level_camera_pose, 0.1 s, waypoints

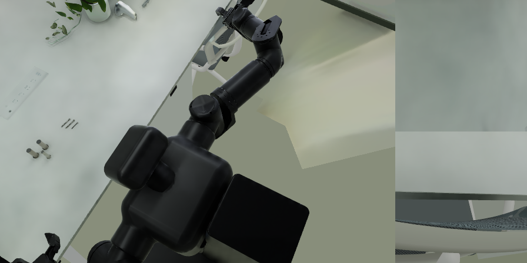R 137 1162 1098, -13 74 66, 77 49 -40, 80. L -573 1161 74, -57 61 55, 68 -2 73, 108. Camera 1272, 0 92 40, 100 0 0
R534791525487574566577549460080 L357790269443561555568498573108

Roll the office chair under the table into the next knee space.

R536785522488574566577549459080
